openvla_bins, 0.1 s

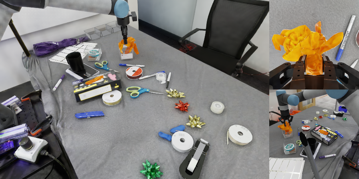R -59 -316 1061, 6 73 68, 11 67 -73, 28. Camera 614, -5 -73 -68

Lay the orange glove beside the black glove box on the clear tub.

128 128 128 128 128 128 53
